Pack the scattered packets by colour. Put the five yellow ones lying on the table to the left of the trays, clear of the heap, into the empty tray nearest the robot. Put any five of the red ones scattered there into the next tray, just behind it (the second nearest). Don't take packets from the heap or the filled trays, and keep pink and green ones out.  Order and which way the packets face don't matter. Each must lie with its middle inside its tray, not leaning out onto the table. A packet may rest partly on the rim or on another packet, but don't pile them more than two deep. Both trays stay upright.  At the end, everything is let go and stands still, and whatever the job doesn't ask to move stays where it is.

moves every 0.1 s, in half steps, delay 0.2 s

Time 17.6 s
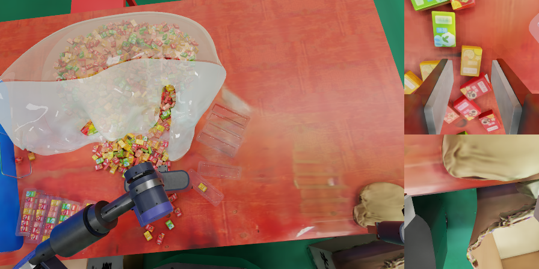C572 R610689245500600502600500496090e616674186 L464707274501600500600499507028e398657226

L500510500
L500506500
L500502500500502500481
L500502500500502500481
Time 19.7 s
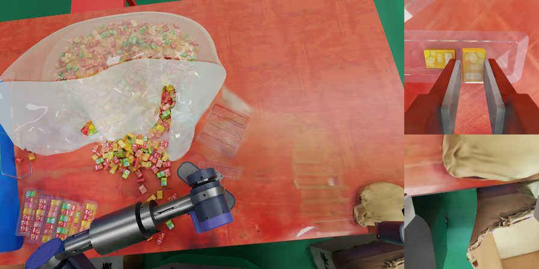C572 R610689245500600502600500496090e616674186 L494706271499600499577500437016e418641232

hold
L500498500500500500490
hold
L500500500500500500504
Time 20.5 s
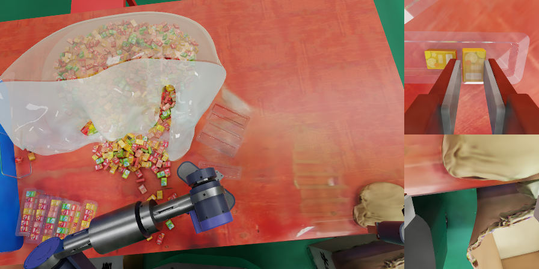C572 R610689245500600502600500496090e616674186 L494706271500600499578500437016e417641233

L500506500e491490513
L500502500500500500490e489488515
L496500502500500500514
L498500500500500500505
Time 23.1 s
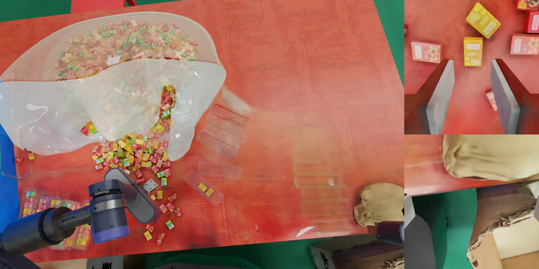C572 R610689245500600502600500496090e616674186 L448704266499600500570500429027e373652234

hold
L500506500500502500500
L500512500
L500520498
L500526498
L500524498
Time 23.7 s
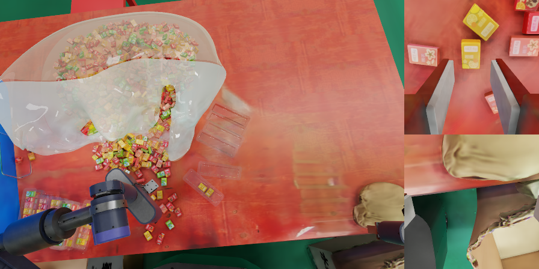C572 R610689245500600502600500496090e616674186 L449706266500600500569500428027e373652234

L500520500
L500512500
L500506500
L500502500500500500483
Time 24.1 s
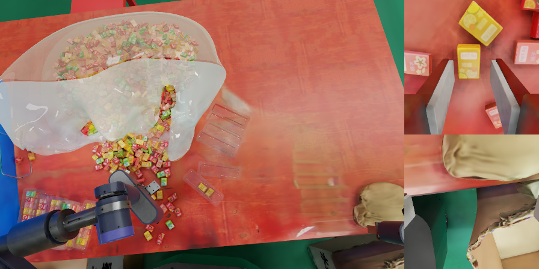C572 R610689245500600502600500496090e616674186 L449710266500600500569500428027e372654232

L500502500500500500483
L500500500500500500493
L500500500500500500493
L500500500500500500493
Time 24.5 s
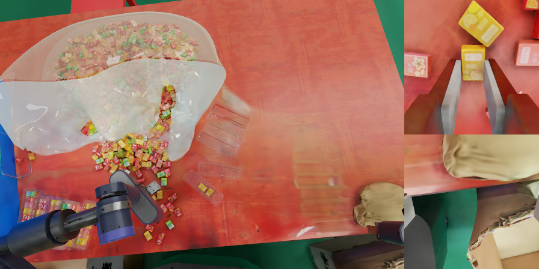C572 R610689245500600502600500496090e616674186 L449710266500600500569500428016e372654232

L500500500500500500504
L500488500
L500476500
L523464508
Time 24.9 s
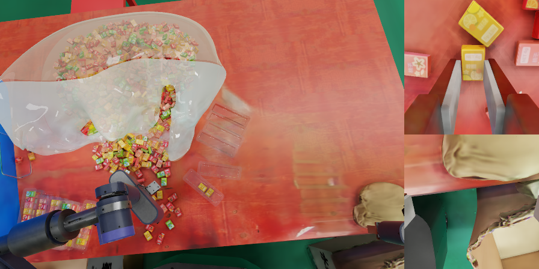C572 R610689245500600502600500496090e616674186 L449710266500600500569500428016e373653232

L545456517500498500500
L580470533500492498500
L607486543500490498500
L619498544500490500500
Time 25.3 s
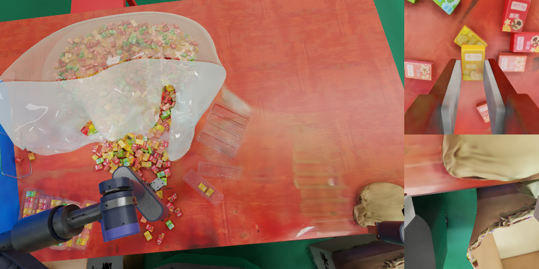C572 R610689245500600502600500496090e616674186 L455704269499600500570500429016e380650235

L619508544502490500500
L592510532502492500500
L566508522
L531506512
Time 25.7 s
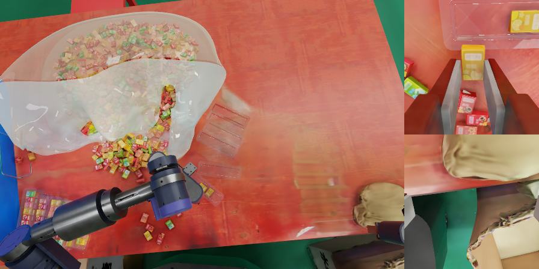C572 R610689245500600502600500496090e616674186 L478705277500600500575500434016e401642239

L510502503
hold
hold
hold
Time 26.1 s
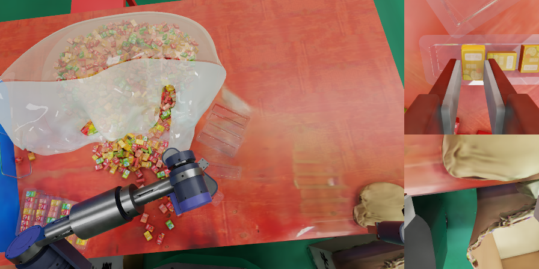C572 R610689245500600502600500496090e616674186 L484706280500600500576500435016e408639238

hold
L498504498500498500500
L496508494
L498508496
L498508498
L500504500
hold
L500500500500498500514
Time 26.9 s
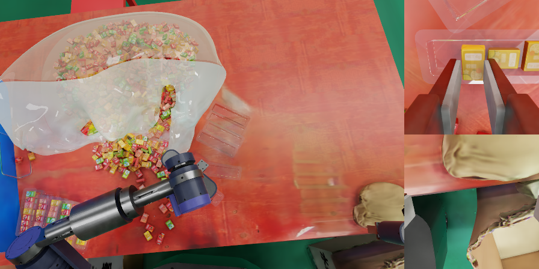C572 R610689245500600502600500496090e616674186 L484707279500600500577500436016e408640238

L500500500500498500505
hold
hold
hold
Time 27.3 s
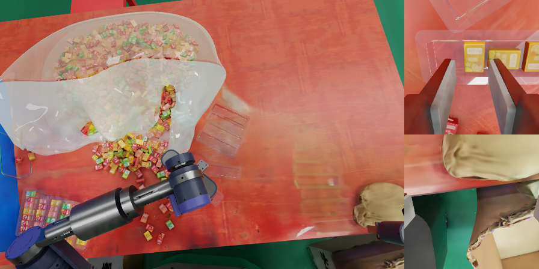C572 R610689245500600502600500496090e616674186 L484707279500600500577500436023e408640238

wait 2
L500492500
L498484500
L469478492500480500500
L443474482500460500500
L406486470500428500500
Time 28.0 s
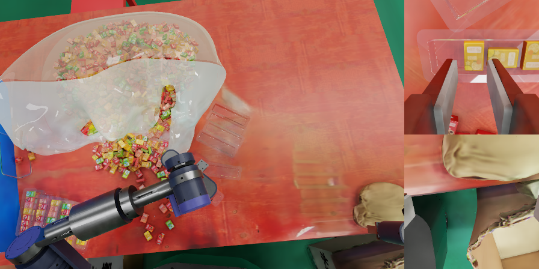C572 R610689245500600502600500496090e616674186 L483705279500600500579500439021e406641238

L381496464500402500500
L394510467498420500505
L420514473498446500505
L459512487500474500500
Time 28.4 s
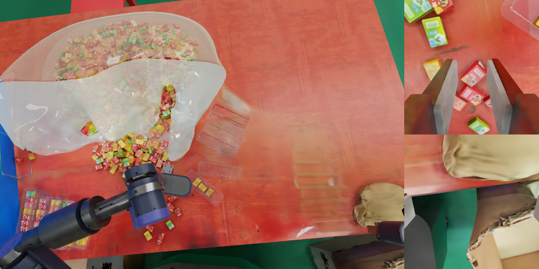C572 R610689245500600502600500496090e616674186 L463702273500600500599500490023e392650234

L488508497
hold
hold
hold
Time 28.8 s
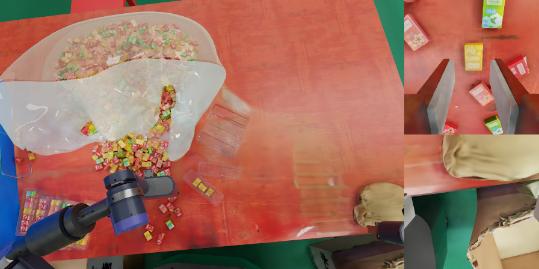C572 R610689245500600502600500496090e616674186 L455704270500600499600500508026e385656230

hold
L500508500
L500514500
L500520500
L500524500
L500522500
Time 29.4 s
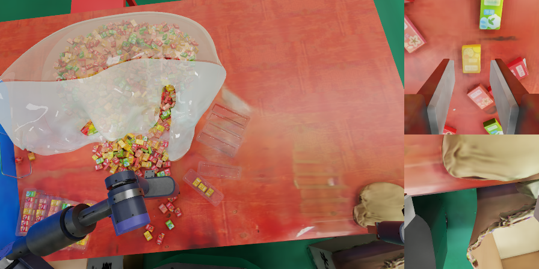C572 R610689245500600502600500496090e616674186 L456706270500600500600500507026e385656230

L498518498
L498512500
L500508500
L500504500500500500483
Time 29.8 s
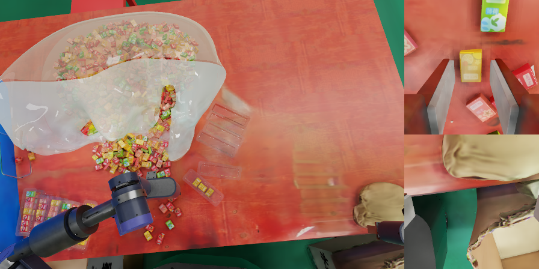C572 R610689245500600502600500496090e616674186 L456710270500600500600500507026e384657229

L500500500500500500483
L500500500500500500493
L500500500500500500493
L500500500500500500493
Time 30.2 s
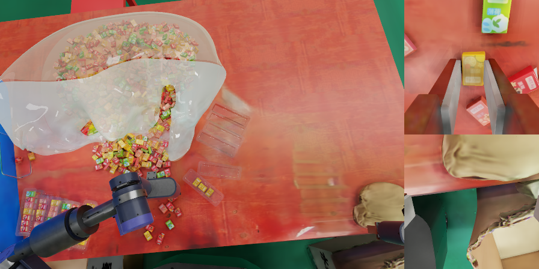C572 R610689245500600502600500496090e616674186 L456710270500600500600500507016e384657229

hold
L500490500
L500478500
L525470512500520500490
L552464529500540500504
L585474544500572500500
L606488557500598500490
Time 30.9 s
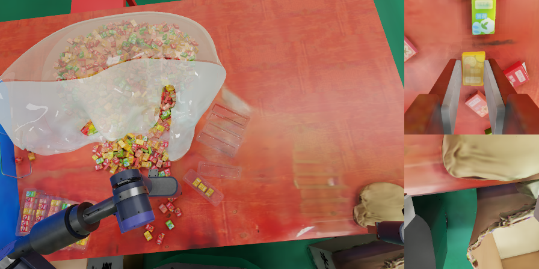C572 R610689245500600502600500496090e616674186 L458706272499600500600501497016e388654232

L594498550500578498490
L573502537502550498504
L535506520502524500500
L512504503500506500490
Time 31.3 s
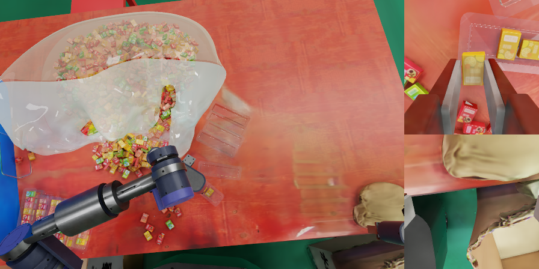C572 R610689245500600502600500496090e616674186 L477705282500600500582500442016e402641239

hold
L500500500500500500504
hold
L500500500500500500490
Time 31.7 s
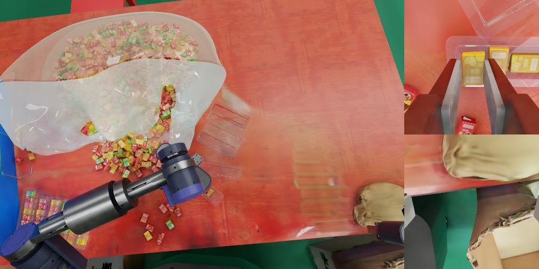C572 R610689245500600502600500496090e616674186 L480706283500600500578500437016e406638240

L498504502
L496506502500502500504
L498508502
L500508500500500500490
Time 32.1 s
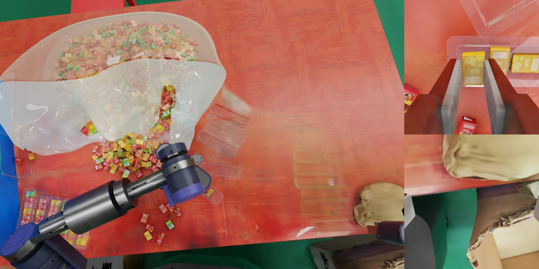C572 R610689245500600502600500496090e616674186 L480706283500600500577500437016e406638240

L500506500
L498504500500500500504
L500502500500500500514
L500500500500500500505
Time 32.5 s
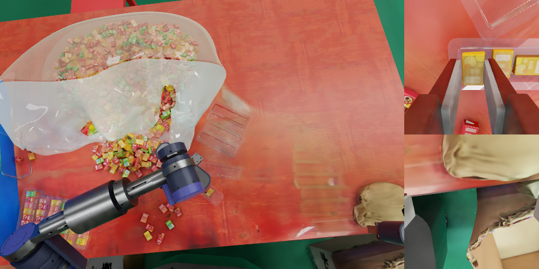C572 R610689245500600502600500496090e616674186 L480707284500600500577500436016e406638240

hold
hold
hold
hold
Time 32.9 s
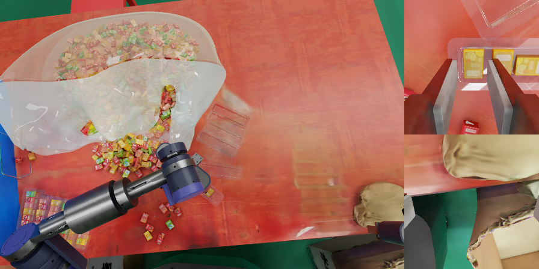C572 R610689245500600502600500496090e616674186 L480707284500600500577500436022e405639240

hold
L500492500
L500484500
L487476485500496500500
L474468468500492500500
L450476441500484500509
L432486418500478500509
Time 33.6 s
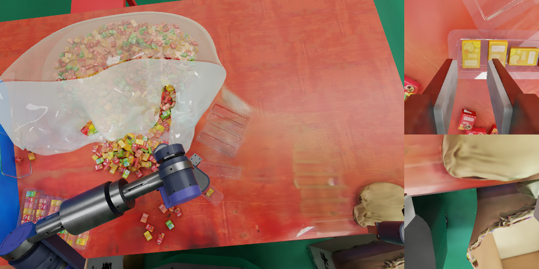C572 R610689245500600502600500496090e616674186 L479703281500600500578500438021e403640240

L415502403500472502512
L411508396500466500509
L415512400498468500500
L421514405498474500500
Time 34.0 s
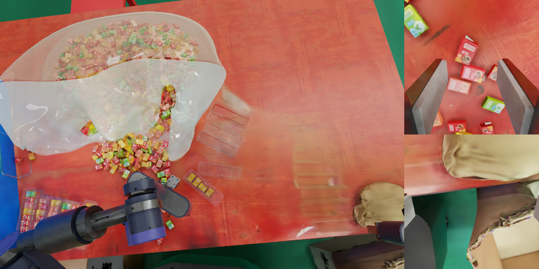C572 R610689245500600502600500496090e616674186 L465700264500600500589500454038e389651234

L441516430500482500500e458552441
L459516453500490500500e475538452
L482512477
L495506492
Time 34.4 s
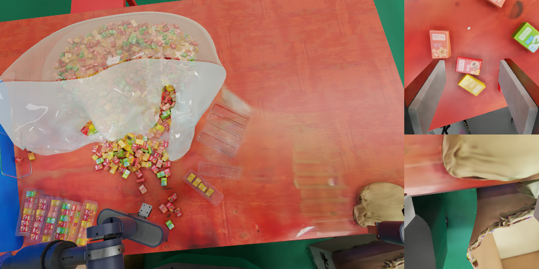C572 R610689245500600502600500496090e616674186 L450703247500600500595500469039e377663223

hold
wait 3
L498508500
L496514500
L498520500
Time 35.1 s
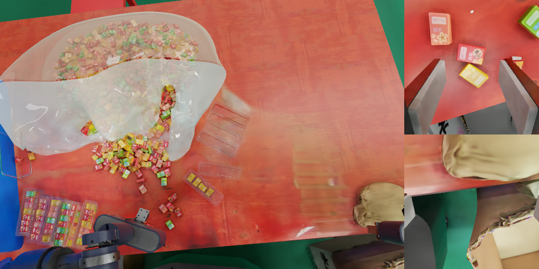C572 R610689245500600502600500496090e616674186 L449704245500600500596500470039e375665220

L498524500
L498522500
L498518500
L500512500
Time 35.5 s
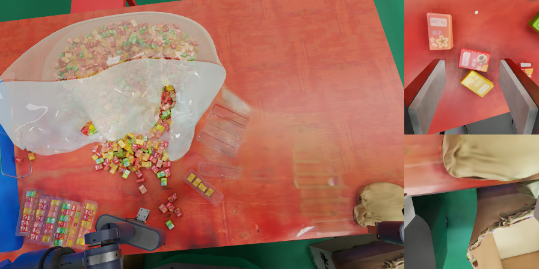C572 R610689245500600502600500496090e616674186 L448708245501600500596499471039e374665219

L500506500e505506492
L500502500500498500479e507506491
L500502500500498500479
L500502500500500500491
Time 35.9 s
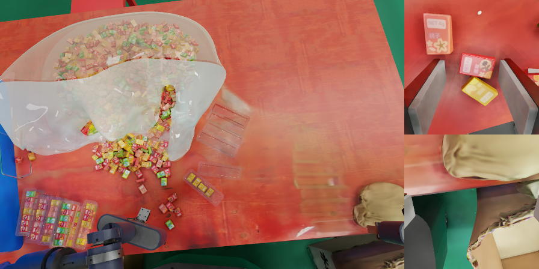C572 R610689245500600502600500496090e616674186 L448710245500600500596500471033e373666217

L500500500500500500492
L500500500500500500492
hold
L500488500
L500474500
L513460509
L525452518500498500490
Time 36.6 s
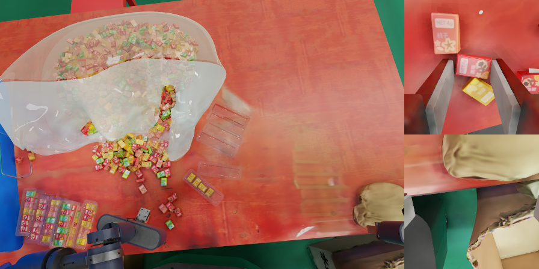C572 R610689245500600502600500496090e616674186 L448710245500600500596500471027e375666217

L551462537502494498490
L568474552502490498490
L587486566502486498490
L599494575504486498490e592462526
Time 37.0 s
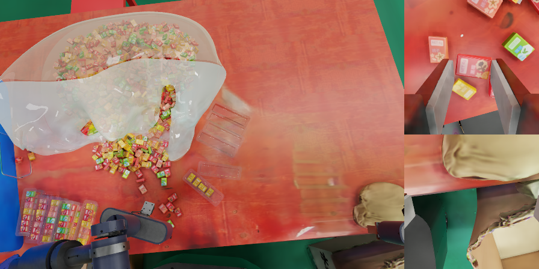C572 R610689245500600502600500496090e616674186 L455702251500600500597500474027e383662223

L608496581504484496490e598454525
L612496583502482496490
L608496583502482498490
L606498579504484498490
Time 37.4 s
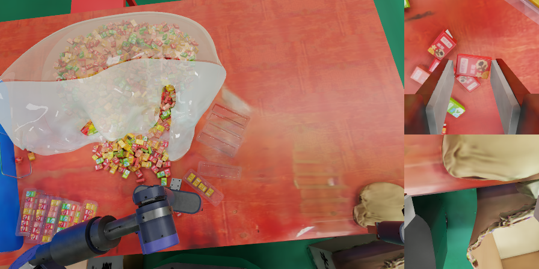C572 R610689245500600502600500496090e616674186 L475701267502600502599498486027e401653228

L593502568504488496490
L580504559502490496490
L557504540502494498490
L540502527502496500490
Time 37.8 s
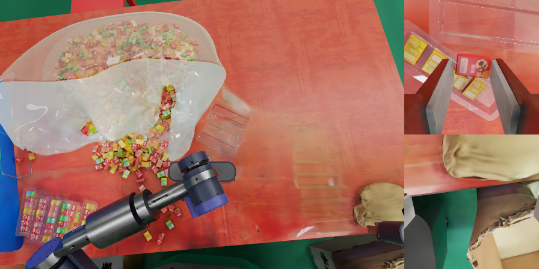C572 R610689245500600502600500496090e616674186 L496702283504600504600496498027e420639233

L519504513e515468511
L506504502e495484512
L496502502
hold
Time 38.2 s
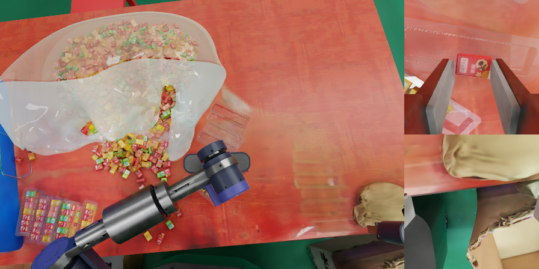C572 R610689245500600502600500496090e616674186 L503703287504600504600496500027e428630233

hold
hold
L502506502502504498490
L506512504504506496490
L502518502
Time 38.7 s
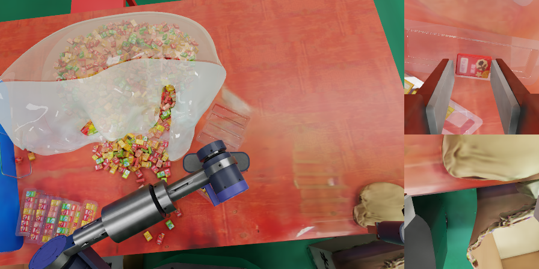C572 R610689245500600502600500496090e616674186 L503703287505600505600495500027e427630234

L500518500
L500510498e495492508
L500504498e493488511
L498502502500500500514
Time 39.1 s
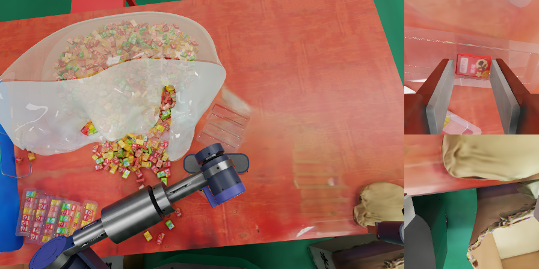C572 R610689245500600502600500496090e616674186 L503706287506600506600494498027e426632234

L500500502500500500505
hold
hold
hold
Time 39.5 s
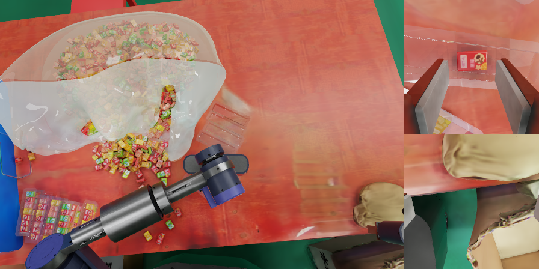C572 R610689245500600502600500496090e616674186 L503707287506600506600494497033e425631235

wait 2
L500494500
L500486500
L487478491500498500500
L475470480498494500500
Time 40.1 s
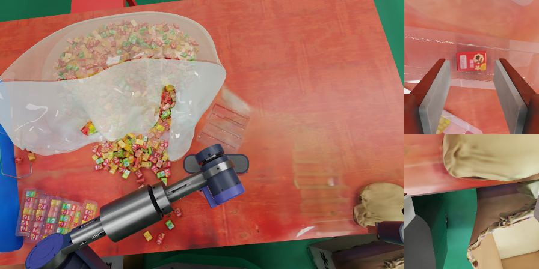C572 R610689245500600502600500496090e616674186 L503706287506600506600494497032e424631235

L449478459498486502500
L432488442496480502500e417546512
L411500428494474502500e402560501
L396502421496468502500
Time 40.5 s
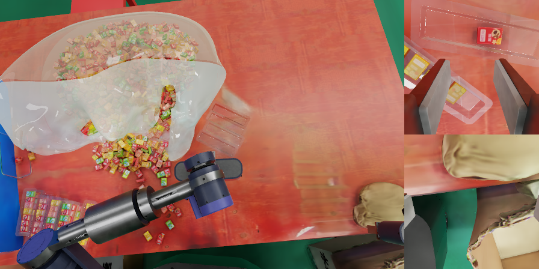C572 R610689245500600502600500496090e616674186 L497700281506600506600494505032e415636237

L390506411496466502500
L387506405494464502500
L389508407494464502500
L394508411494466502500e433574432
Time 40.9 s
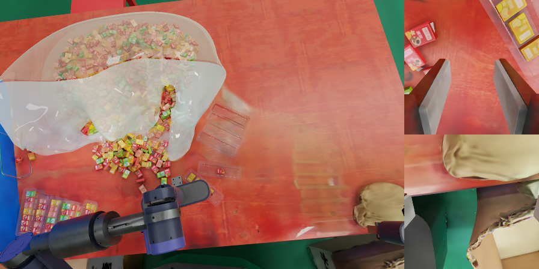C572 R610689245500600502600500496090e616674186 L476700263503600504595496529032e396650233

L407510422496472502500e445564432
L421514431496478502500
L445516452496486502500
L462514469498492502500
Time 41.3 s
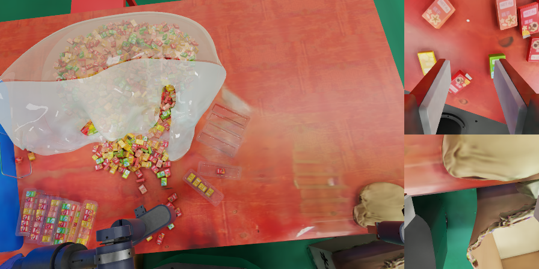C572 R610689245500600502600500496090e616674186 L455702246501600501586499551032e382663222

L481510485
L496506496e501510484
Le507508487
hold
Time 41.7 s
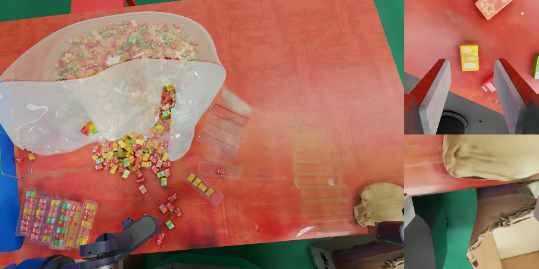C572 R610689245500600502600500496090e616674186 L448704241500600500583500555032e377667216

hold
hold
L498508498500498500500
L496514496
L496520496500496500500
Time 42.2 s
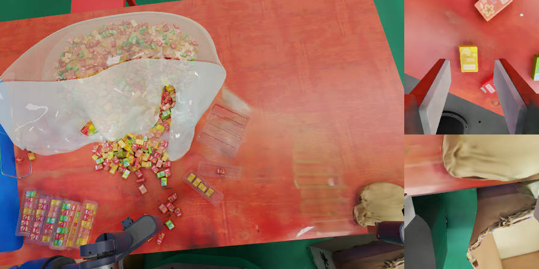C572 R610689245500600502600500496090e616674186 L448704241500600500583500556032e377668215

L498524496
L500522498
L500520500
L500512500e503508486
